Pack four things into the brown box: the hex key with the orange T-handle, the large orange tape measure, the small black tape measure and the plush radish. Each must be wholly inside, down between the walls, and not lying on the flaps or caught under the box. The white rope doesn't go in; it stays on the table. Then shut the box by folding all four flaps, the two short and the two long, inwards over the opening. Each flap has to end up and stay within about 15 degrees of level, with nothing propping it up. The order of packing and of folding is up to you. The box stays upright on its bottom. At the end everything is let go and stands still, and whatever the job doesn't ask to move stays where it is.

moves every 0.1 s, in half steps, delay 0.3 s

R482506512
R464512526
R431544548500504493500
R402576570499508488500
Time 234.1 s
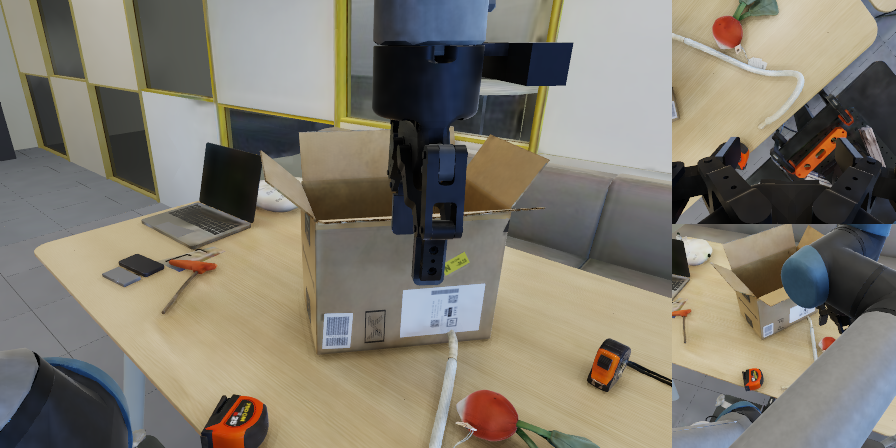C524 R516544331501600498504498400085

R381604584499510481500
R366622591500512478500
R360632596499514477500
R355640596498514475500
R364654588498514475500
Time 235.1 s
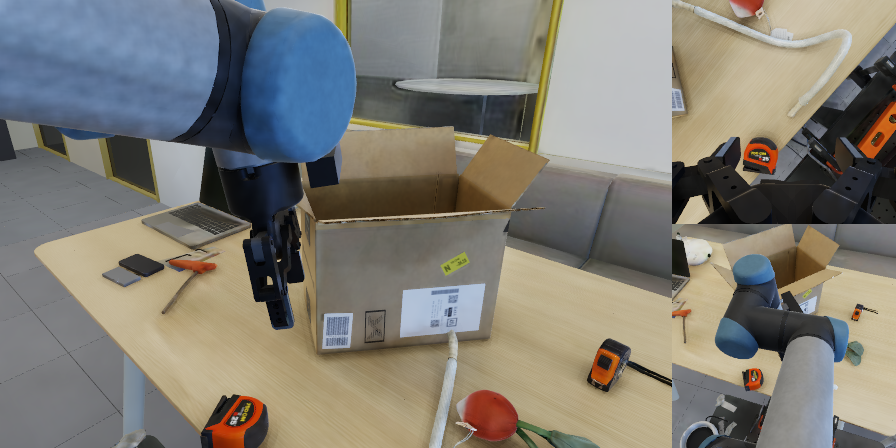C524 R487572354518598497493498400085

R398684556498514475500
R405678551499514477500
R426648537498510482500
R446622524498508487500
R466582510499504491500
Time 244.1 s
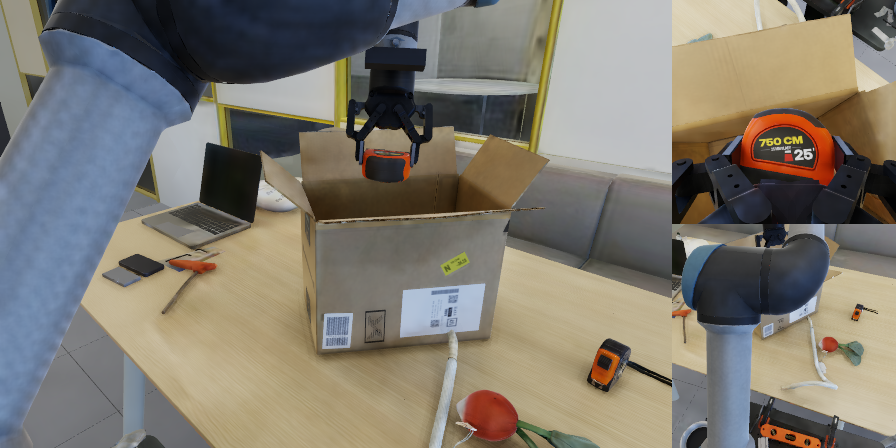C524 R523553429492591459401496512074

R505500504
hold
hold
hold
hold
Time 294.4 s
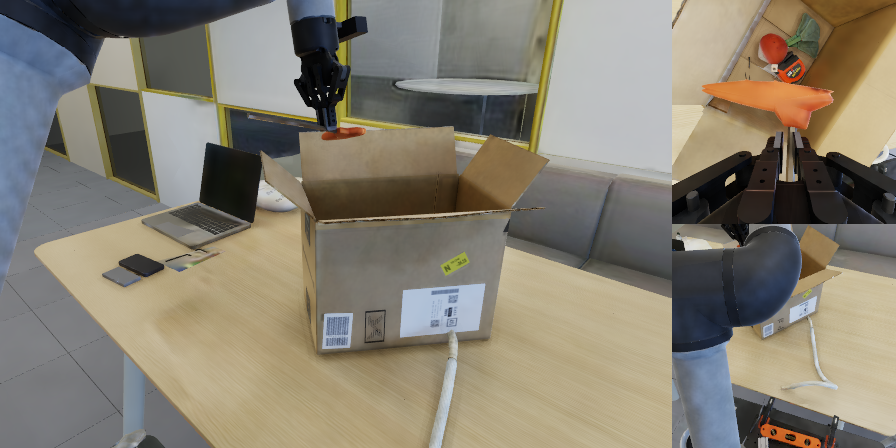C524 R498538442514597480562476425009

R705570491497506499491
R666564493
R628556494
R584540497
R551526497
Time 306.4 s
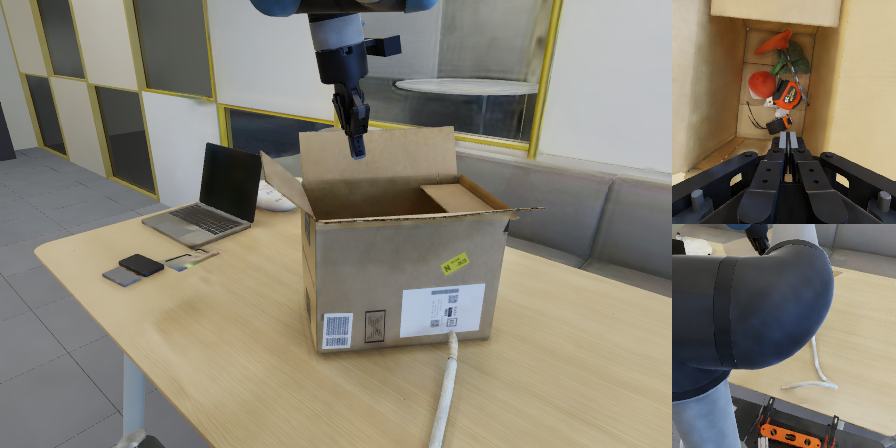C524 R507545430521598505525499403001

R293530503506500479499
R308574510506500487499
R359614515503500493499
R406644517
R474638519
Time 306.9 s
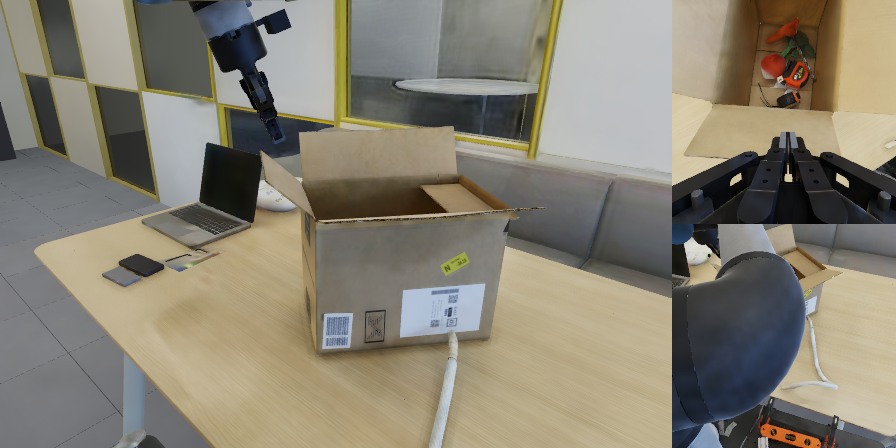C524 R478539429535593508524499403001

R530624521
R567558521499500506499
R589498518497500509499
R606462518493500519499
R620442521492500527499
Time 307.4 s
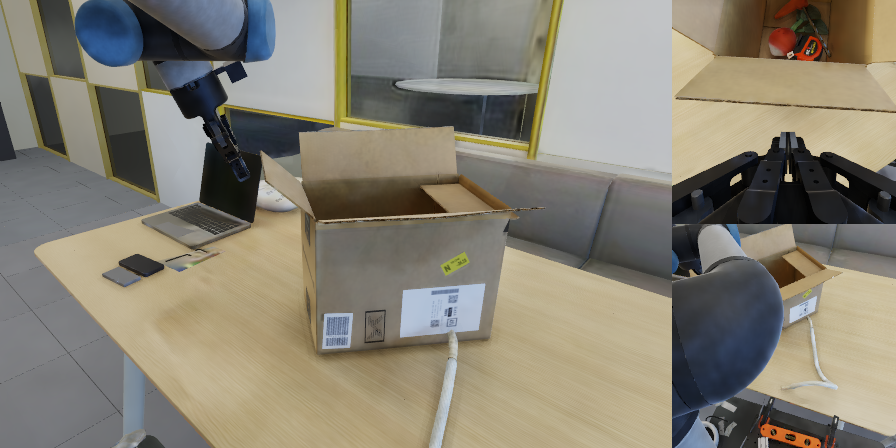C524 R463557432538592510524500403001

R634454524491500533499
R643468527489500538499
R645504526489500541499
R642534526490500543499
R620564521490500543499
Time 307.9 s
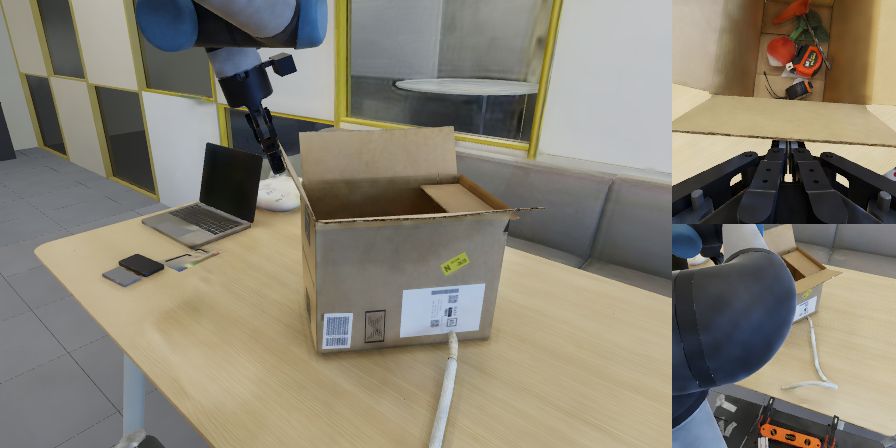C524 R479554435528596507524500403001

R600584517491502540499
R573588512493502529499
R552586509496502519499
R532574505498500511499
R521564503499500506499
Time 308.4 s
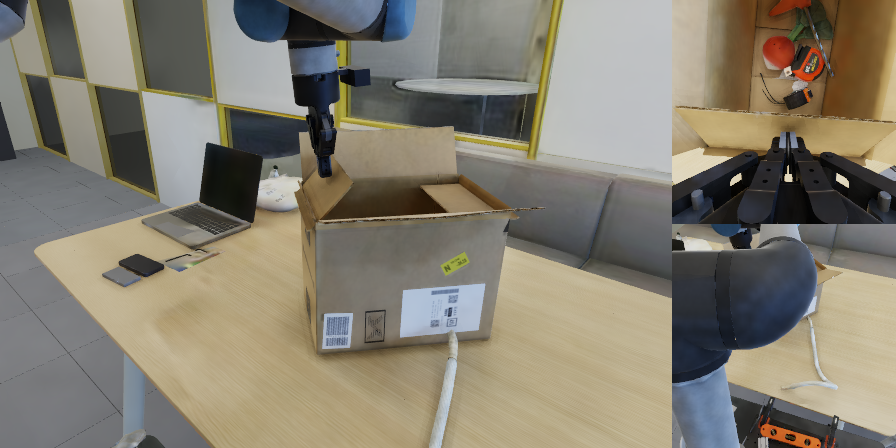C524 R496557439509600502524499403001

R512546499
R506532498
R503522498
R502514499
R502512499
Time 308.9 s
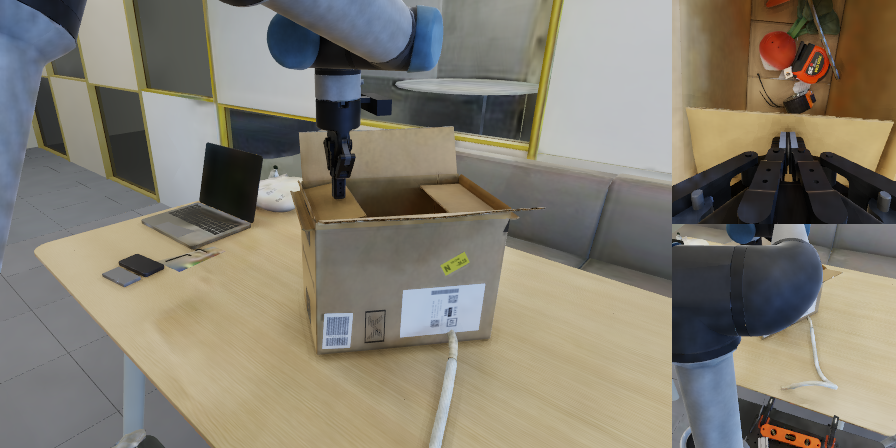C524 R503568440501600500524500403001

R502508499
R502506499
hold
hold
hold
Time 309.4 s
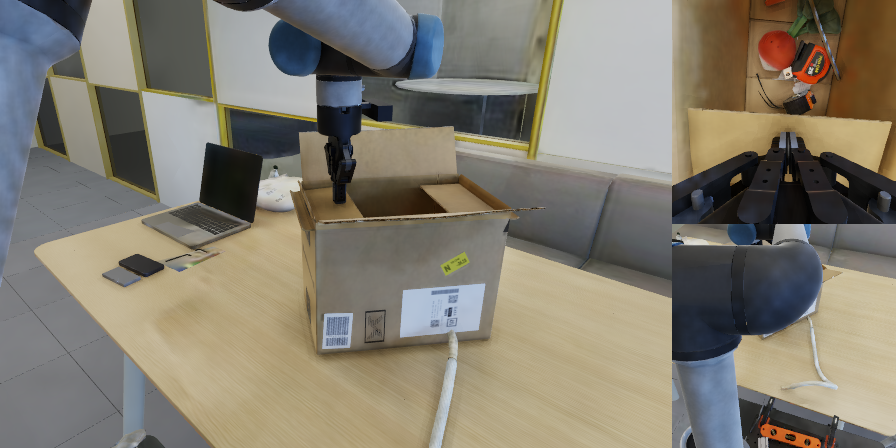C524 R503570440501600500524500403001

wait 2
R499474496500496500499
R498452489499494498499
R502402511498468487499
R507358532497446478499
R513338578498422468499
R519332615496408462499
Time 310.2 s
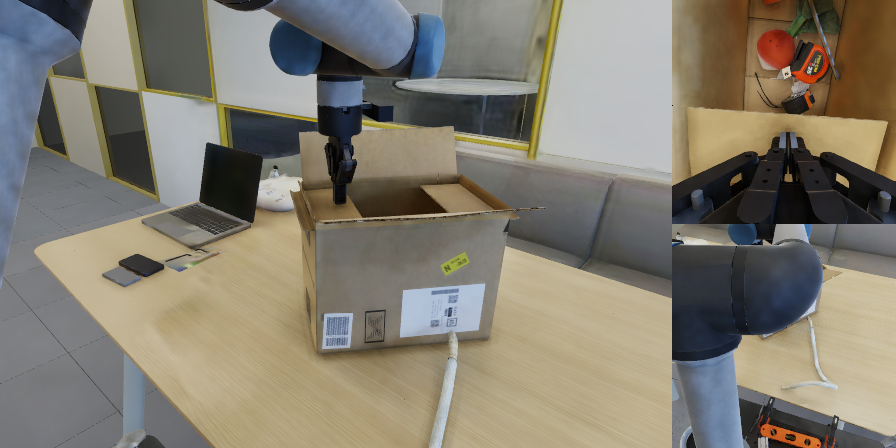C524 R503570440500600499525499403001

R517344652494398458499
R515358675493394457499
R517396695493394457499
R519430709493394457499
R527490693494402458499
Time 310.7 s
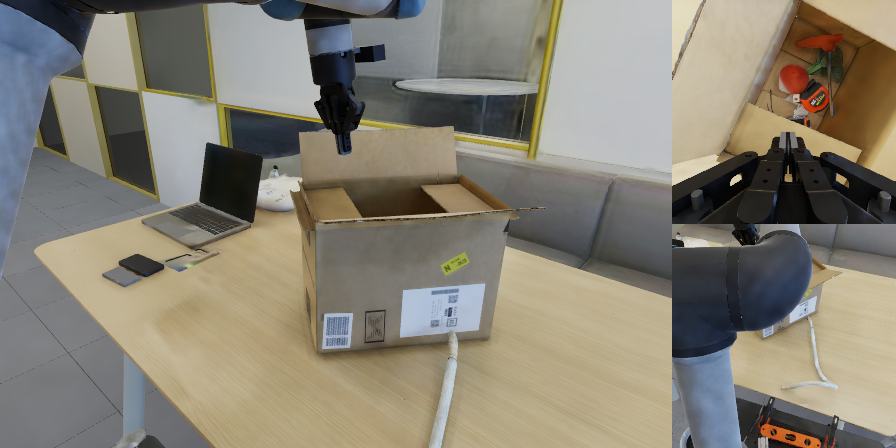C524 R505550449514599500555492417001

R535540676493408461499
R547586637494420466499
R555616605496430469499
R548594528497450481499
R537566461498466489499
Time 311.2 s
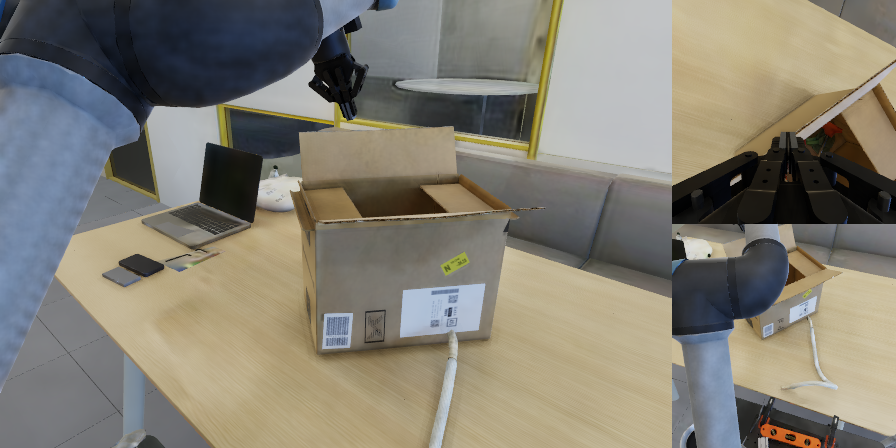C524 R509539478533594510586474457001

R527524407493480504499
R521488376491490518499
R519480358486496529499
R519482351482498538499
R516506350478500543499
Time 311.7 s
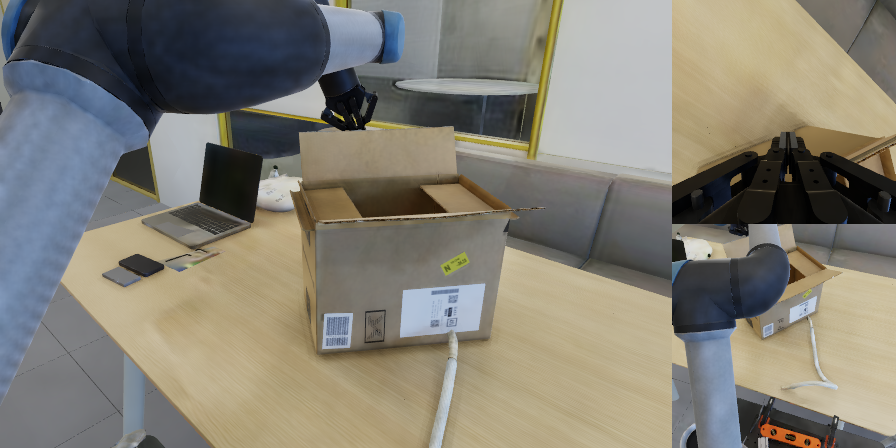C524 R516553484538591518592464485001

R515530353477500549499
R512552374477500549499
R511570394478500546499
R507572421484500534499
R504570445489500524499
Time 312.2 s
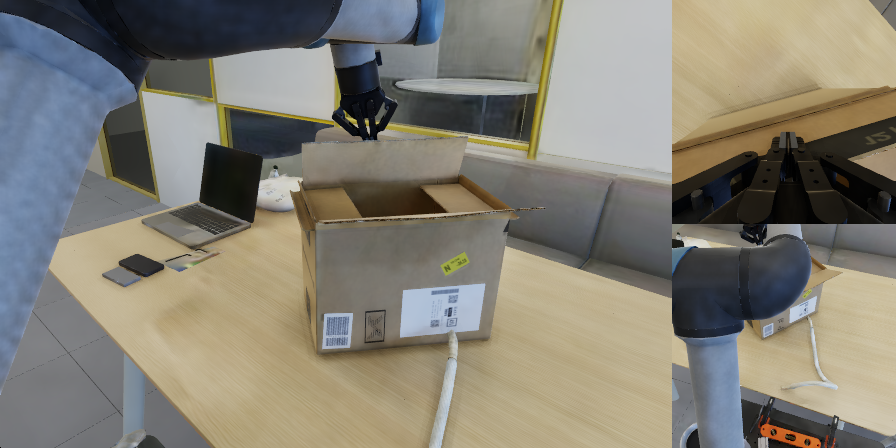C524 R519554463520598509598481489001

R502560463494500516499
R502550477498500508499
R501532487
R500516493
R499504496
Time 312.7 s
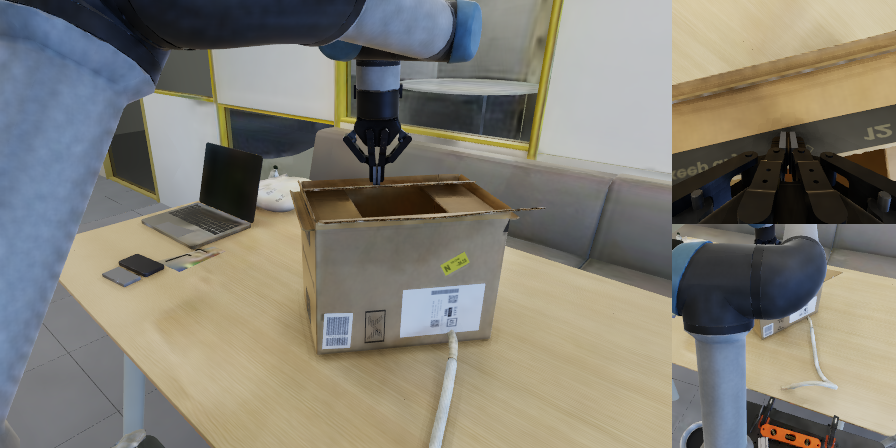C524 R521565452503600501599497490001

hold
R499494498
R500492500
R500492500
R500492500
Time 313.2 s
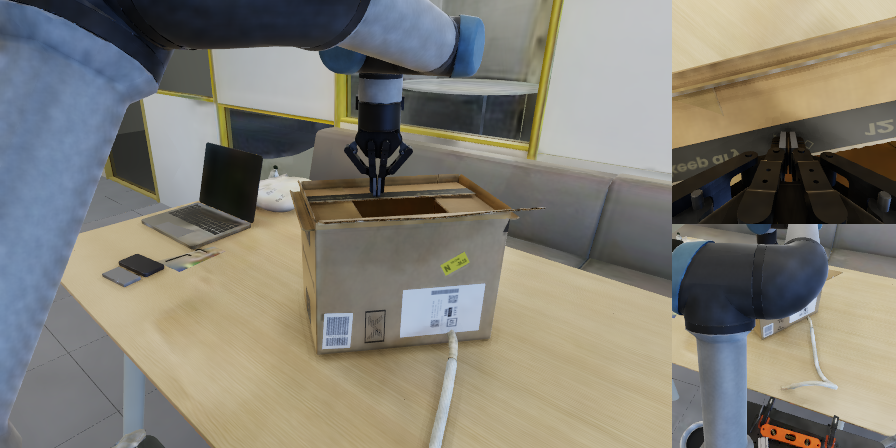C524 R521570450501600500599499490001

R500494500
hold
hold
hold
hold
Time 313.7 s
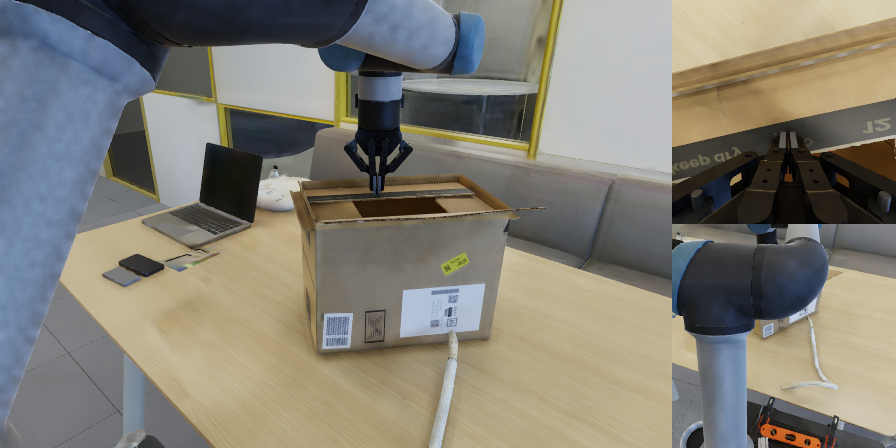C524 R521569450501600501599499490001

hold
R501480504
R499456510
R502422477511498502499
R503396443523496502499
R505382396534494504499
R508376360543492503499
R510392328548490504499
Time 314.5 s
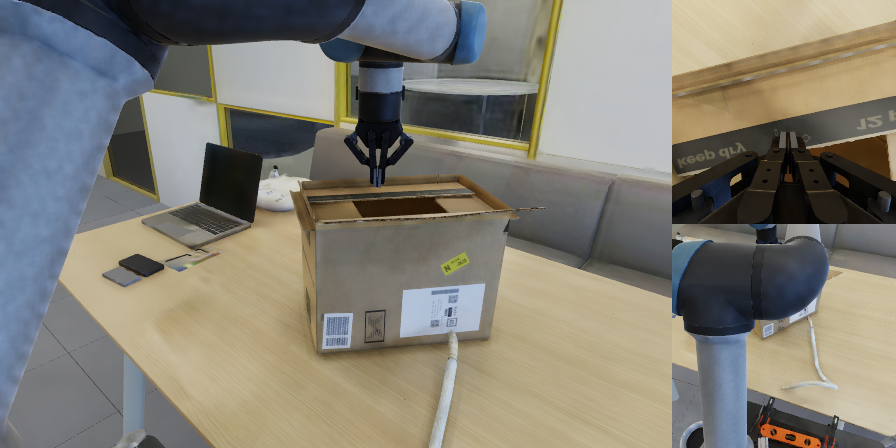C524 R521564450501600502599499490001

R513410306550490503499
R511432293551490505499
R510448284553490503499
R520478278553490503499
R531504273553490503499
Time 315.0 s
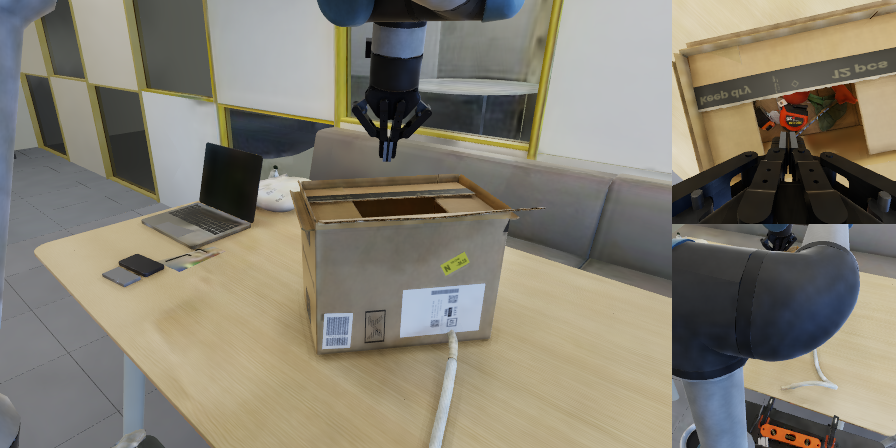C524 R523547429498597523600503494001

R555558300553490503499
R576604329553490503499
R581638386550490503499
R577660435545492503499
R553664496537494502499
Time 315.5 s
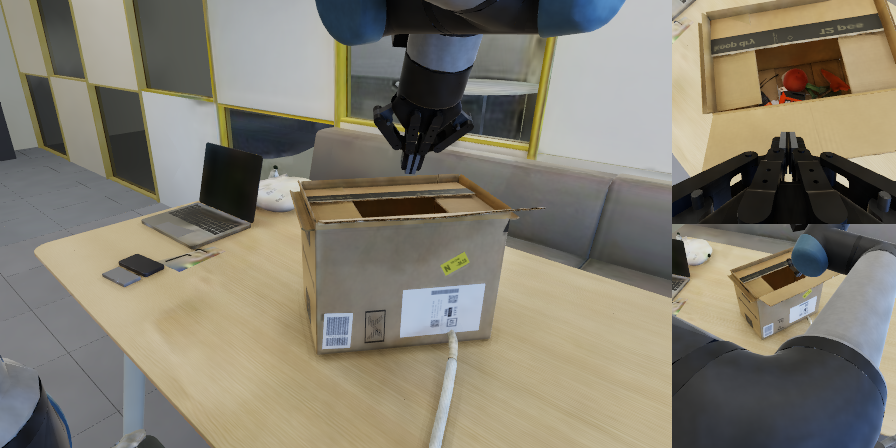C524 R527544396493587548600507501001

R529666543527496501499
R507584568514498500499
R493504577502498499499
R487442581482498498499
R485402582465498497499
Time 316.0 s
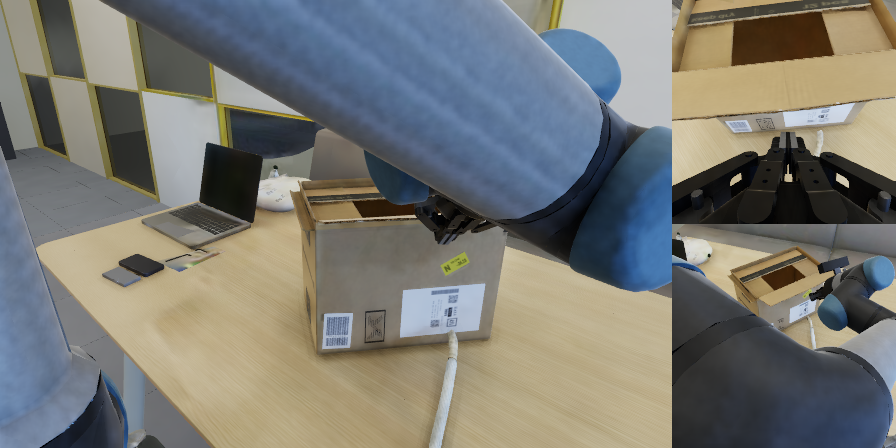C524 R537566388490575566600507507001

R484398595449500495499
R481402609440500492499
R478428625431500490499
R476452638427500488499
R477492643425500488499
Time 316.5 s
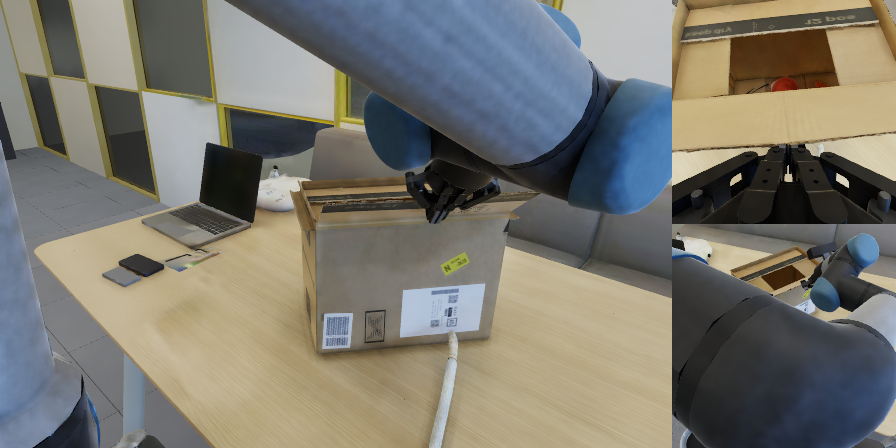C524 R536560400491581558600507507001

R476524641423498489499
R478556623428498490499
R480576604434498491499
R485584575452498493499
R489584555470500494499
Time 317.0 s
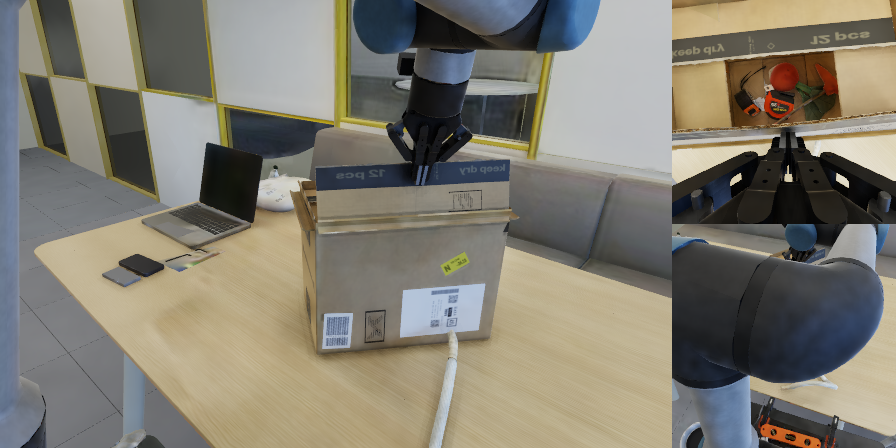C524 R533554420495597524600504505001

R492574534483500497499
R496564522492500498499
R497546514
R498530508
R499520506
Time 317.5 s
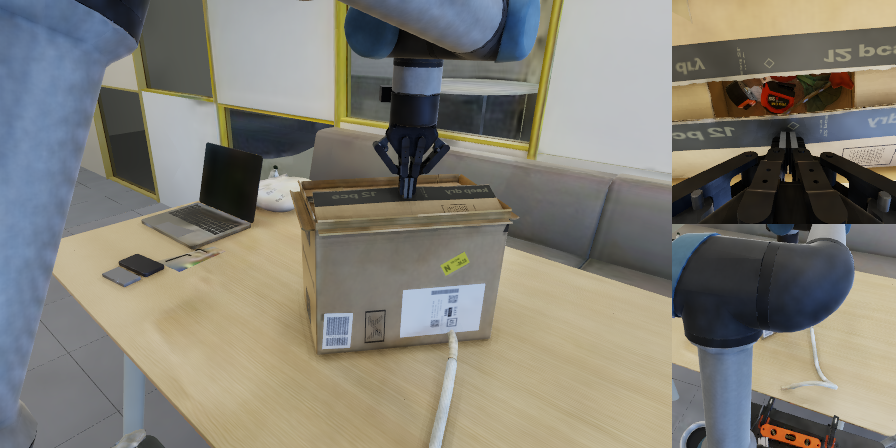C524 R531565431498600501600502505001

R499516503
R498512501
R498512501
R498510501
R498508501
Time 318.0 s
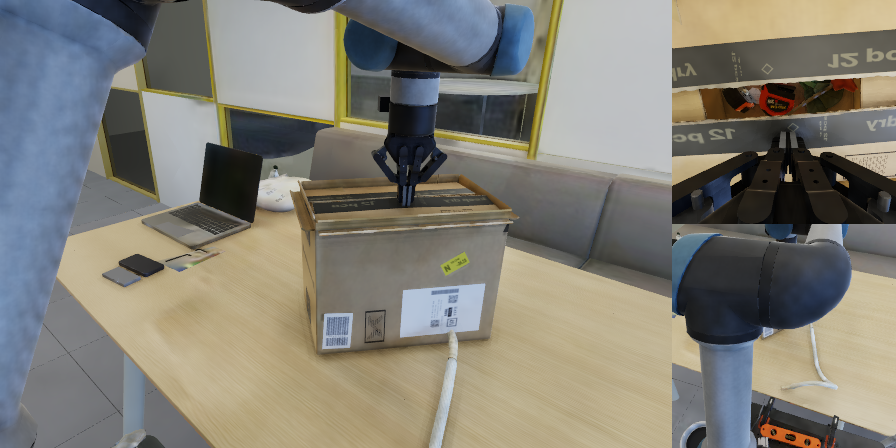C524 R531568432499600500600501505001

R498504501
hold
hold
hold
hold
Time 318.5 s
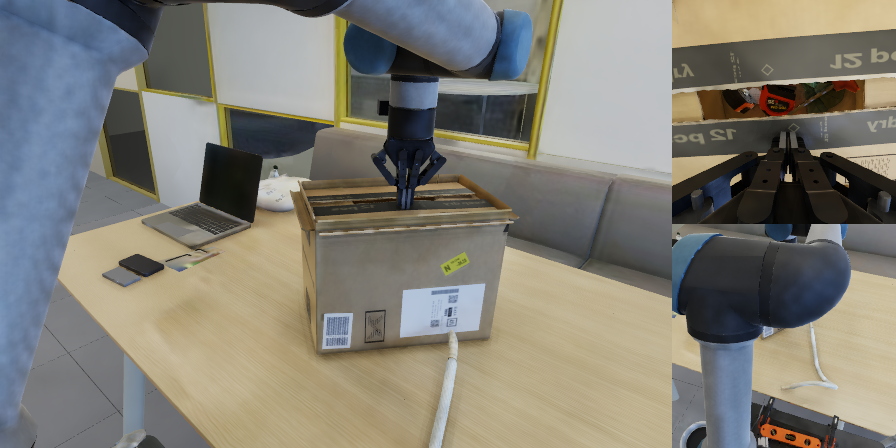C524 R531569432499600500600501505001

R502480499
R503464501
R497420492500500500540
R494380484500500500540
R482350459502500499540
R472334437502500499540
R466344420502500499540
R460358411502500499540
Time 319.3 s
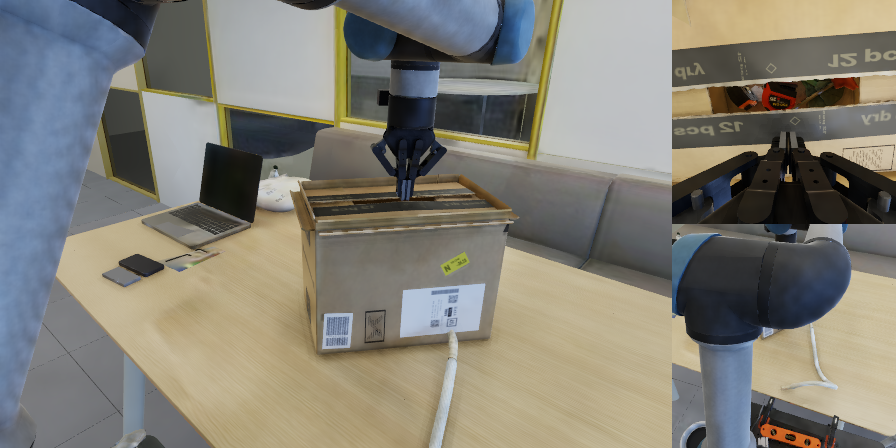C524 R531565432498600499600502505001

R466388420502500499540
R470416433502500499540
R481444453502500499538
R487466470500500500525
R495478482500500500510
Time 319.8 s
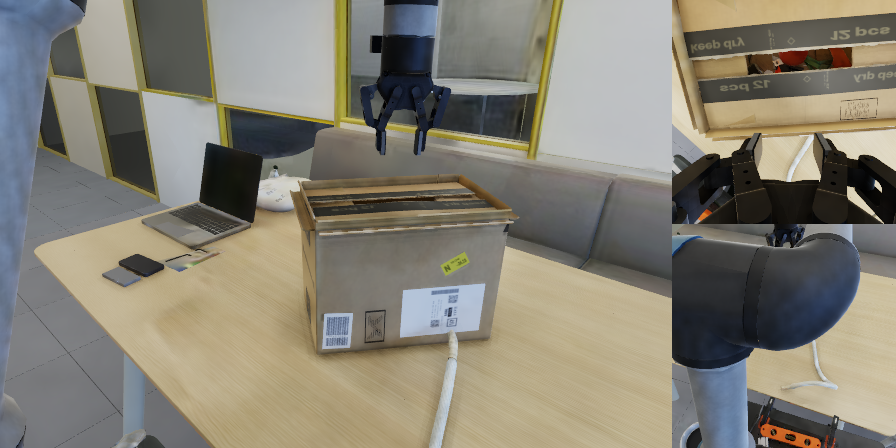C524 R526542421498600499600502505053

R498486489
R500490493
R501490494
R501492497
R501494497
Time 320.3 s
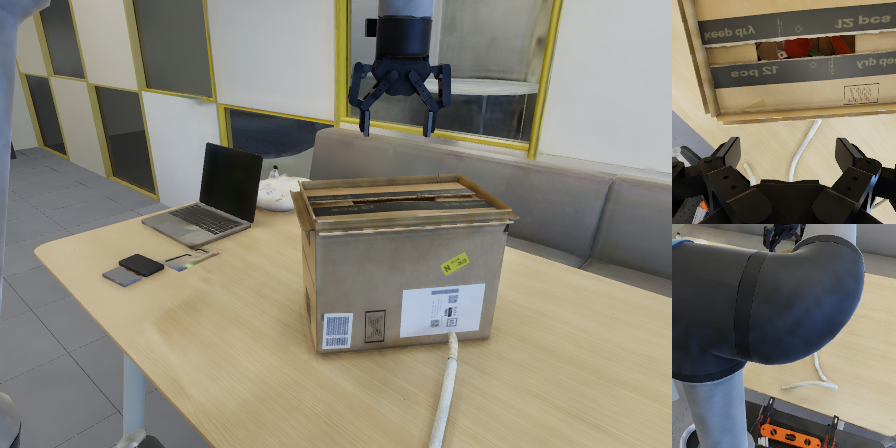C524 R524538417498600499600502505085

R500496500
hold
hold
hold
hold
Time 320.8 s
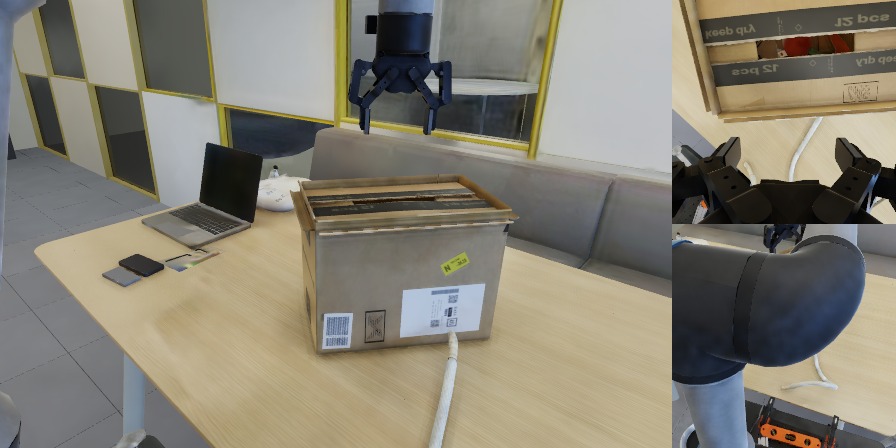C524 R524537416498600499600502505085

hold
hold
hold
hold
hold
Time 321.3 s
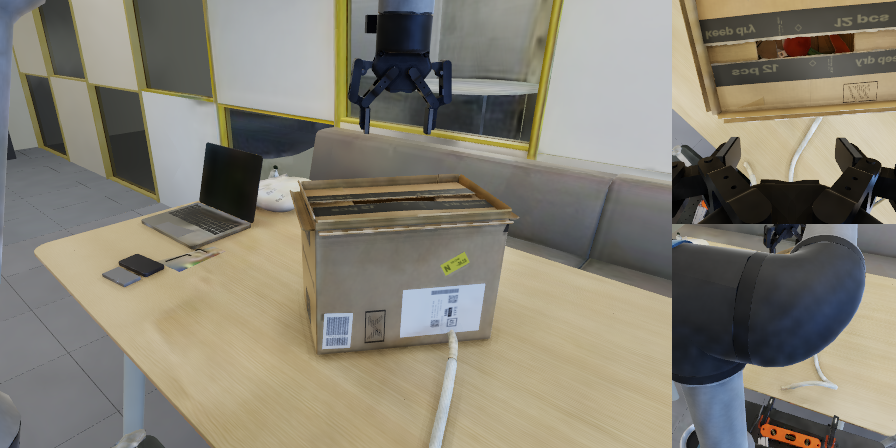C524 R524537416498600499600502505085

hold
hold
hold
hold
hold
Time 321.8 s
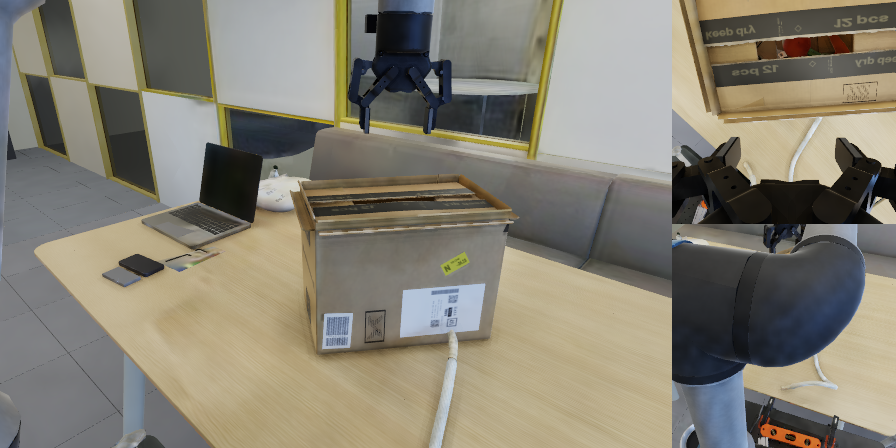C524 R524537417498600500600502505085

done
